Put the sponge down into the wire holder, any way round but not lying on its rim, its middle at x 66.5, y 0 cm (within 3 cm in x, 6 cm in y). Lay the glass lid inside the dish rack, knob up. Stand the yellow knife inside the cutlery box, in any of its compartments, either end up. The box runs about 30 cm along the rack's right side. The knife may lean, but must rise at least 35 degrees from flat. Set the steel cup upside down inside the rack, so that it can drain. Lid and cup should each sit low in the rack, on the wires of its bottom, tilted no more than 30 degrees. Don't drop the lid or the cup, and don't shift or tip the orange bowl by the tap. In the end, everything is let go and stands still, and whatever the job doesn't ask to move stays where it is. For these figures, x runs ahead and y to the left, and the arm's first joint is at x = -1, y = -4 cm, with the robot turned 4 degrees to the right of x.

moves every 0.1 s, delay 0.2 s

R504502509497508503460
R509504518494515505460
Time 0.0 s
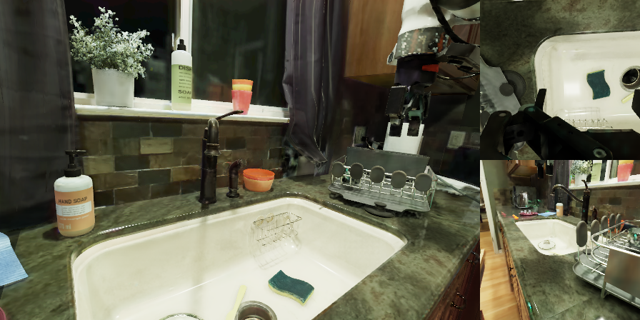C511 R596511386502600500417501444088e659425286

R515508533489527510460
R519509547486536513461
R521509557483542515470
R522510562482544515479
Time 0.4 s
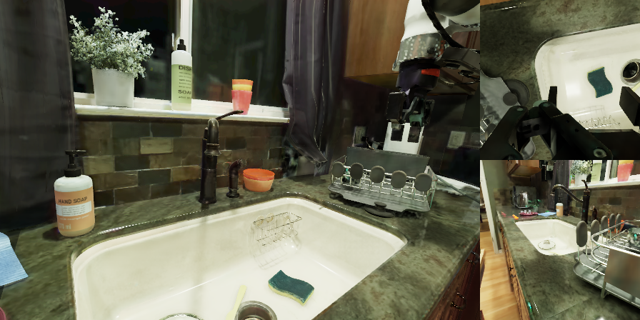C511 R599513390495600494409493458063e658424289

R521511564481545515488
R520511564481545514500
R520512564481546514500
R521512563480545514500
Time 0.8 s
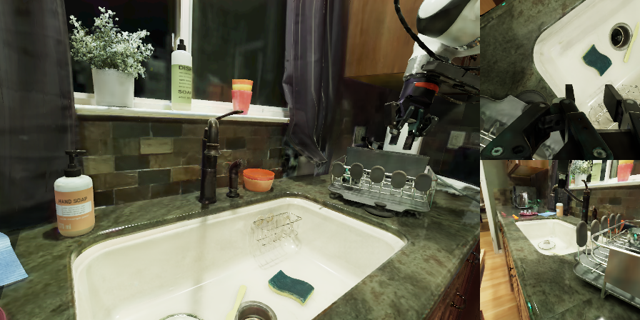C511 R607516405473595484404473504037e653422303

R522512562480545515500
R523513561480545515500
R523513559479545515500
R523514558479544516500
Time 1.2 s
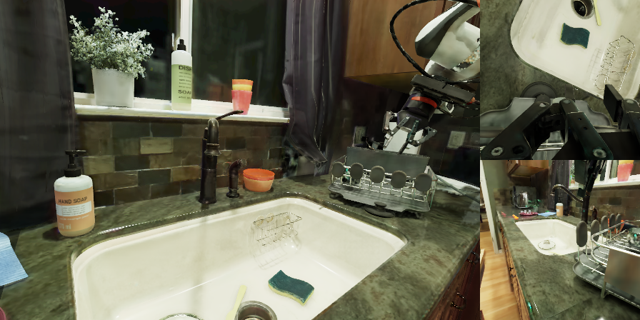C511 R614521422450585486423463552037e649422318

R523514558479544516500
R524515557480544517500
R524516557480544517500
R525518558480544517500
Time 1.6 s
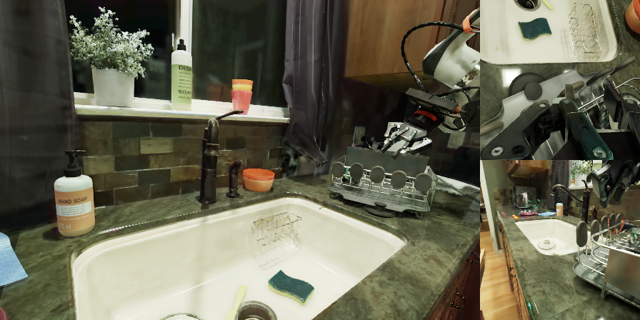C511 R621526438432574499462467586037e647425332

R526519558480544516500
R527519558481544515500
R523517551483538513500
R520513545485532511500
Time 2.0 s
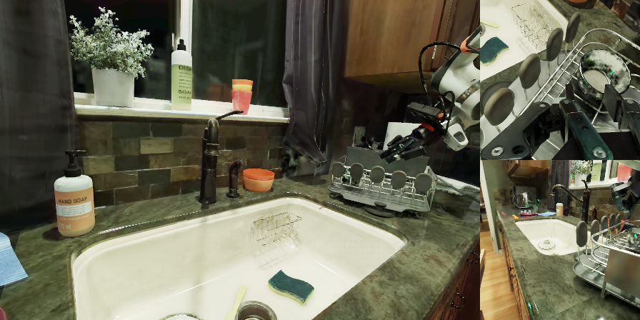C511 R628532453424562519510483598037e646429343

R513507531490521508500
R509501521494512505500
R505498513497507502500
R504496510499504501500
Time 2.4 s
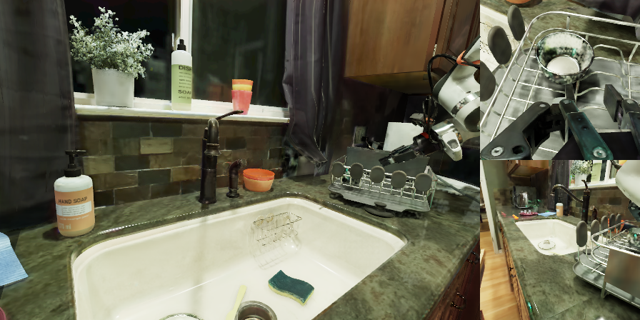C511 R633537463425558533539498592037e645432349

R503495509499503501500
R502495508
R502497506
R502499504
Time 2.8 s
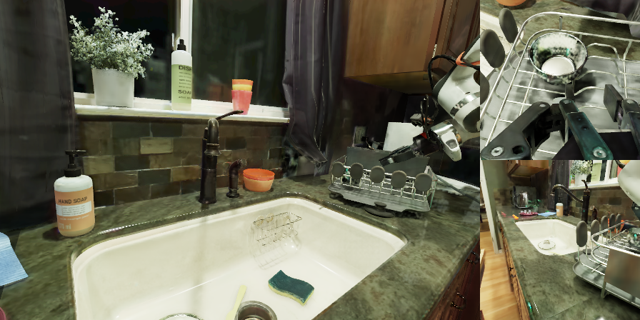C511 R634537465426558534542500591037e645432349

R501501502
hold
hold
hold
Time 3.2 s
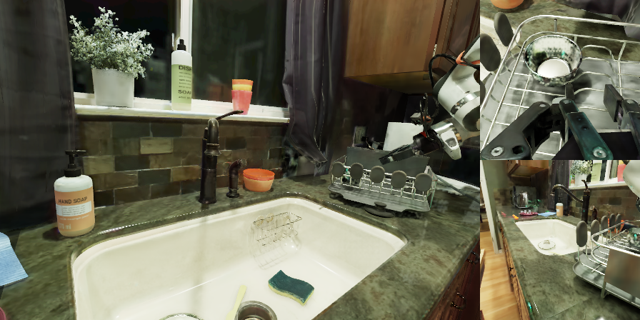C511 R634536466426558535543500590037e645433350

hold
hold
hold
R489501506502500503489
R478502511503500506489
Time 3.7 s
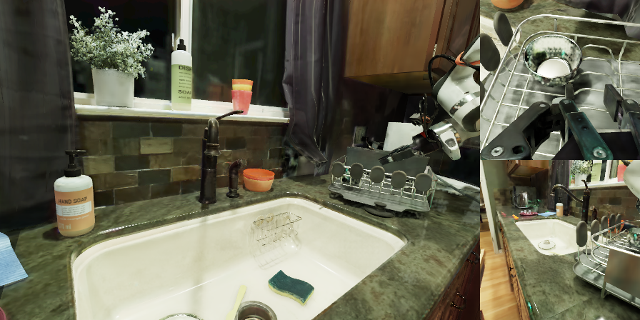C511 R634537466426558535543501590037e645433350

R467505517505500509491
R461508520506499510500
R469508516505498508500
R472508515505497508500
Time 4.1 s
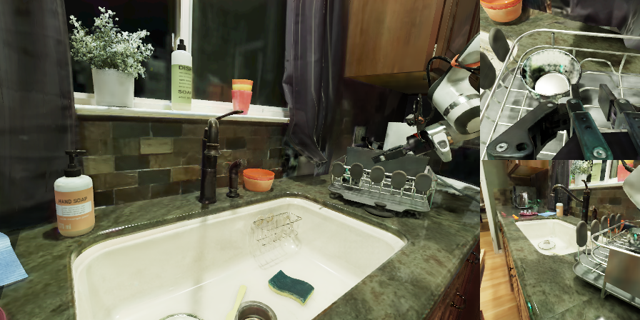C511 R627537470423552538545501589026e644434352

R475506514506497508500
R477504513506497508500
R483503509505497506500
R487505506504497505500
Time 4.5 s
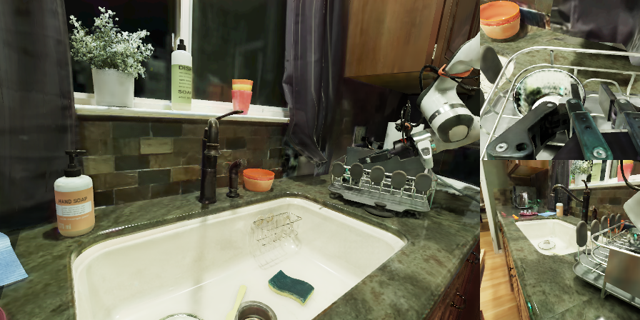C511 R618539475420544540545502589026e642438357

R490506504504498504500
R491507503504498504500
R493506502504498503500
R494506502504498503500
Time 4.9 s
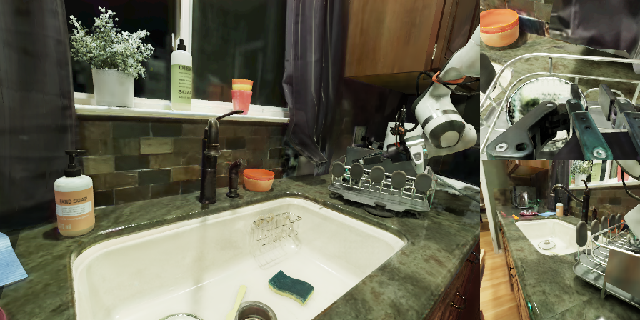C511 R614542477418540541545502589026e642440360

R495506501503497503500
R495506501503497503500
R495506501503498503500
R496504501503498502500
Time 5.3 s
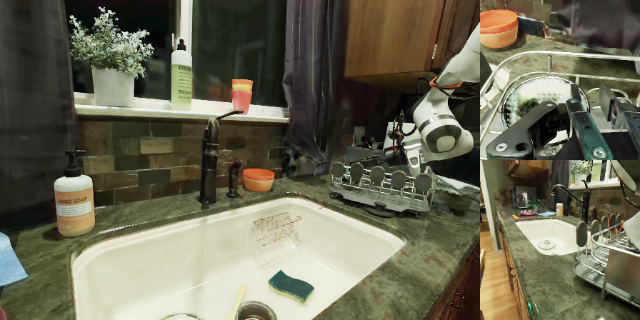C511 R612544478417537541545502589026e641442363

R496502500503498502500
R497499499503498501500
R498497498503498501500
R499497498503498501500
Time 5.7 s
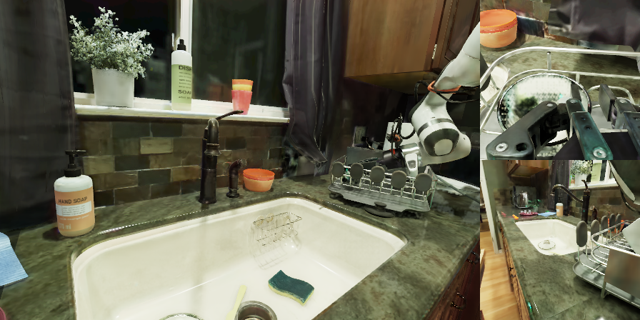C511 R611546479416536541545502589026e641444364

R499497498503498501500
R500498498502498501500
hold
hold
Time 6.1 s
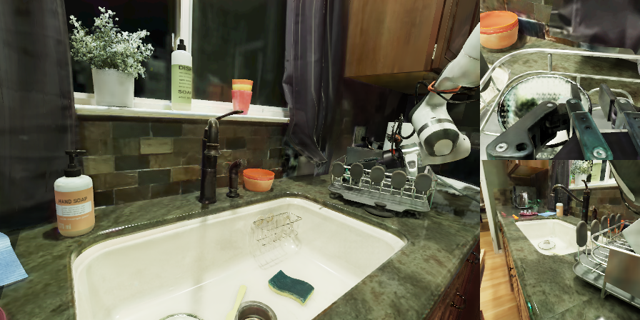C511 R611546479416535541544501590026e641444364

hold
hold
hold
hold
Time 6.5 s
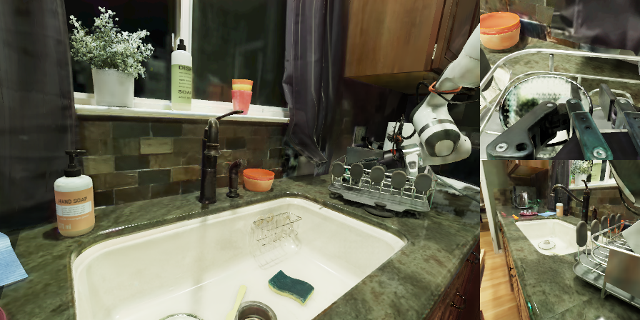C511 R611546478415534541543500590026e642444364

R500500500500500499473
R500500500500500499473
R500500500500500499475
R500501500500500499484
R500501499500500499493
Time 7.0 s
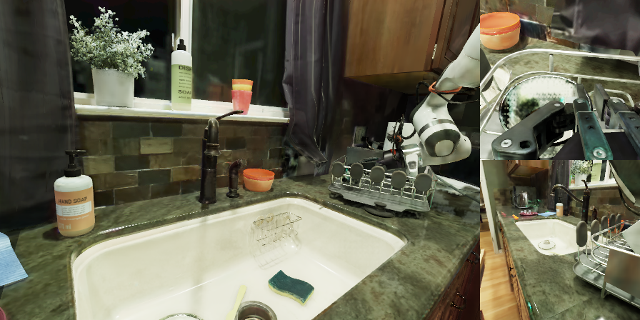C511 R611546478415534541543500590011e642444364

R499501499500500499495
hold
hold
hold
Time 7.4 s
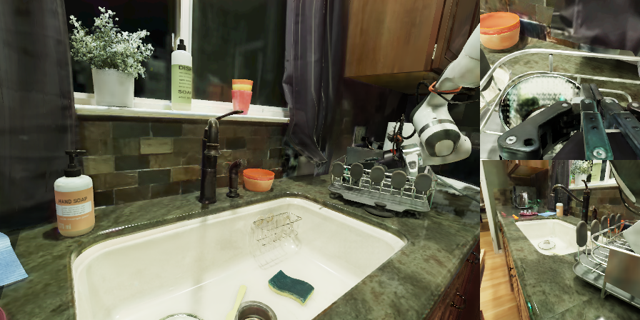C511 R611545478415534541543500590004e642444364

hold
hold
hold
R505488499498500497496
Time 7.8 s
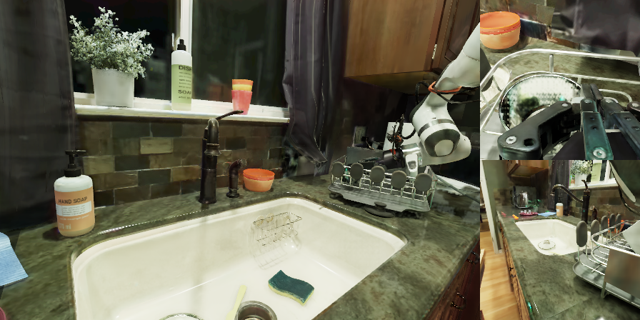C511 R611545478415534541543500590004e641444364

R510476499496500494496
R513460499495502492496
R514446499494504491496
R510440492493506487496
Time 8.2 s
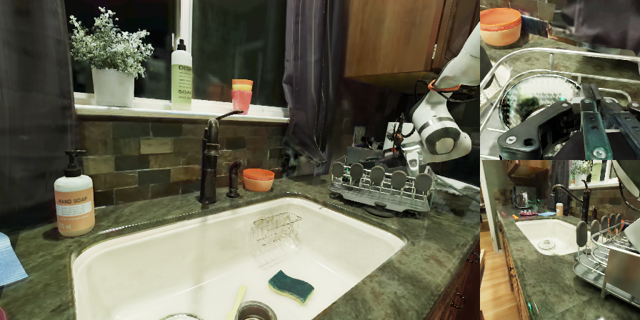C511 R612544478416538539542499591004e641443363

R506440484492507483496
R505450474490501474496
R506459467489494467496
R509467466489489462496
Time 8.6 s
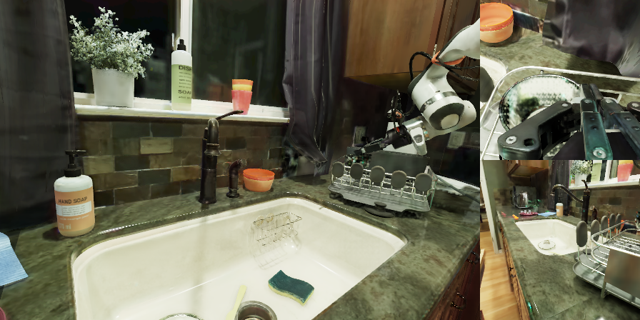C511 R616530479425554539545497589004e641435353

R512472469489487460496
R515477476491486460496
R516480481492485459496
R518485486493484459496
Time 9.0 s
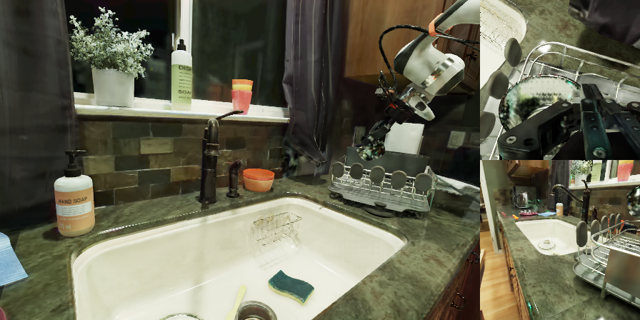C511 R619520469450584523530491595004e640428341

R520488490495482459496
R523493498498481459496
R526497504501480459496
R528505513504478461496
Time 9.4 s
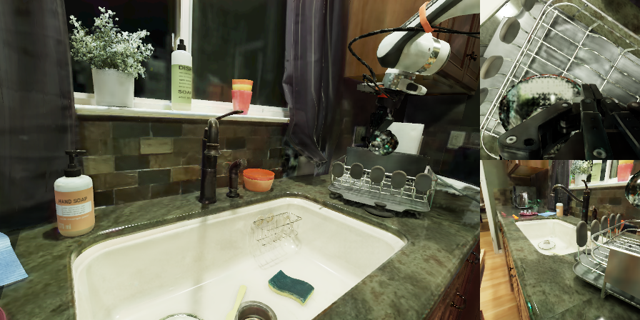C511 R623516466489598514506486599004e638427338

R529511520507476462496
R530517529511474464496
R530523532513473465496
R529526532514471466496
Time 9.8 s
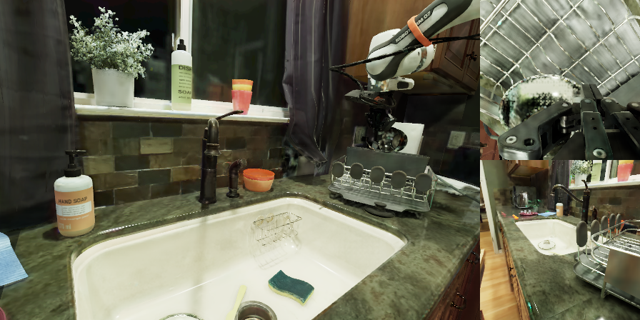C511 R631517470526594523475484595004e635428339

R528527532514471467496
R527526531514470468496
R526526531514470469496
R523523528512474472496
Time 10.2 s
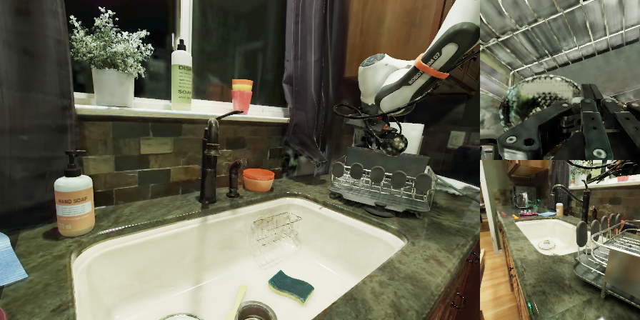C511 R640523481548573548441486580004e631430343

R520520525511477475496
R512514518507485484496
R504507512504492492496
R499499510502497497496
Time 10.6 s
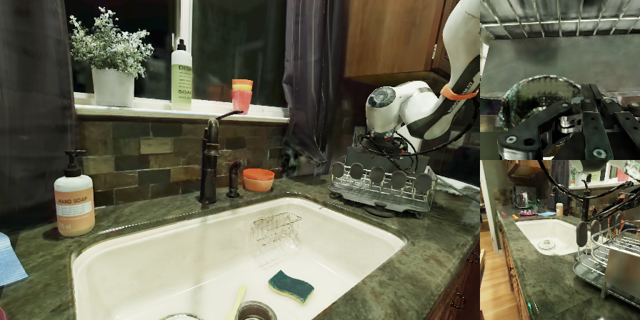C511 R648530489550551570420497559004e628434348

R497495509
R499495507
R501497506
R502499504
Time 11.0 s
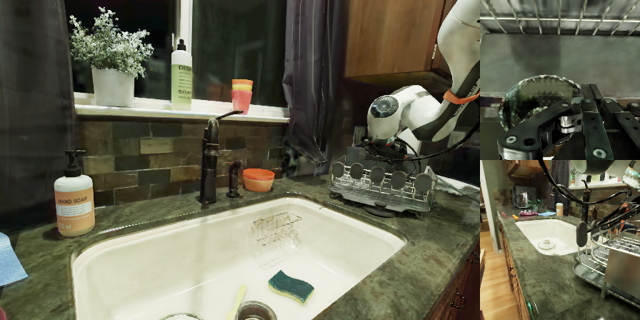C511 R648531490549548573417500556004e626436350

R501500503
R500501502
hold
hold
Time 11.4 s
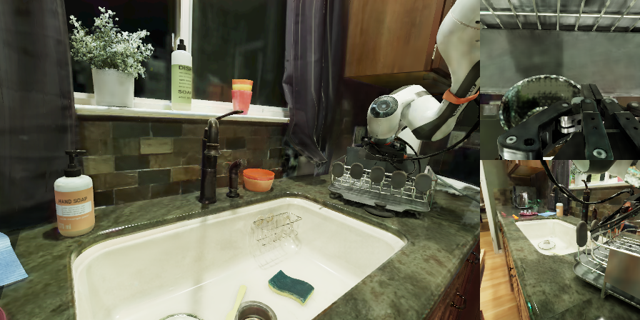C511 R648530491549547573417500556004e625436351

hold
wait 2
R503513501
R504526503
R506537504
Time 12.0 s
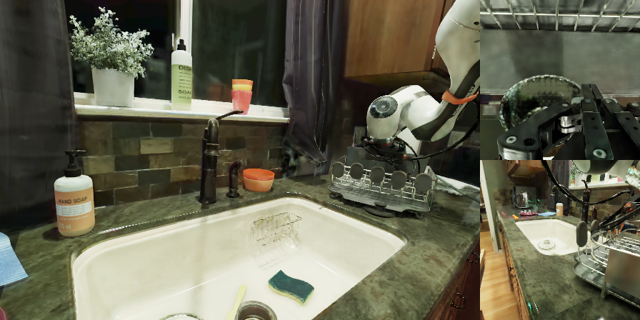C511 R648531492549547573417500556004e625437351

R506540506
R504536507
R502530508
R500524507
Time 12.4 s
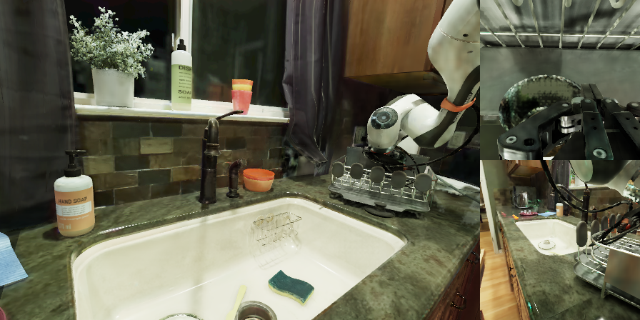C511 R650540491549547573417500556004e623440355

R500519506
R500515505
R500510504
R499509503
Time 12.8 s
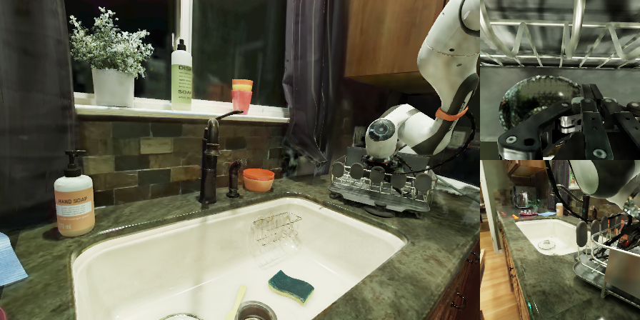C511 R650548493549547573417500556004e620444359

R499508502
R499509502
R499510502
R499509502
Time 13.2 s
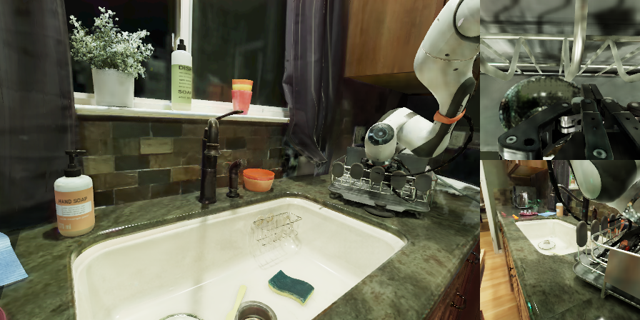C511 R650550493549547573417500556004e620446361

R499506502
R499503502
hold
hold
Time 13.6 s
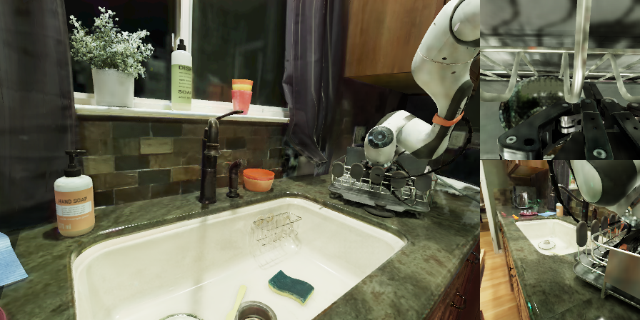C511 R650553493549547573417500556004e619447362

hold
hold
hold
hold
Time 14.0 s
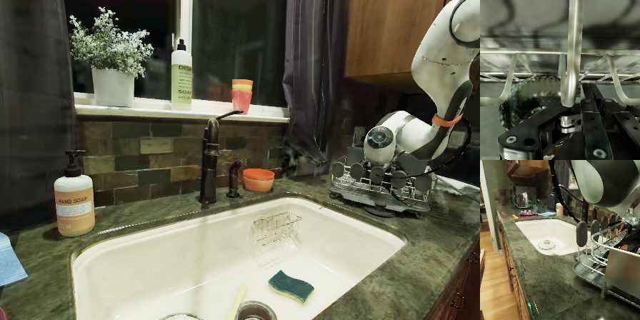C511 R650553494549547573417500556004e620448362

hold
hold
R500499498500500499515
R500499498500500499515
R499499497500500499514
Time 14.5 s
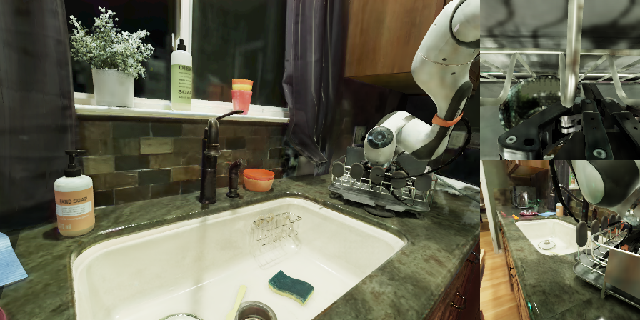C511 R650553494549547573417500556004e620448362

R500499497500500500507
R500498496494500503500
R499498494488500507500
R497497490482500512500
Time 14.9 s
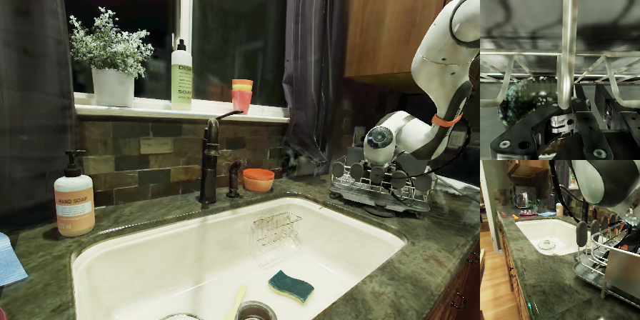C511 R650553494548547573417500555019e620447362

R496494491483500512500
R495492489482499512500
R494494487485499511500
R490496478482499512500
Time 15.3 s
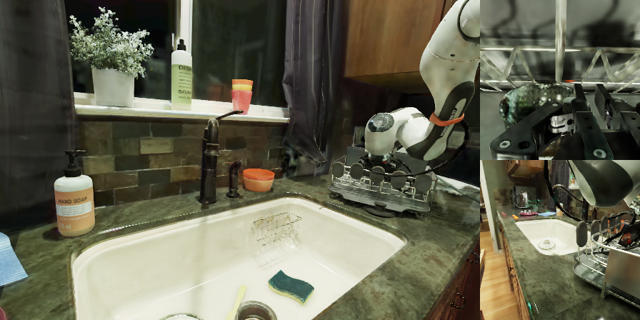C511 R649553493544562565417500556019e625445362

R487497471480499514500
R484490464477499515500
R484483459475499515500
R484466458477499513500
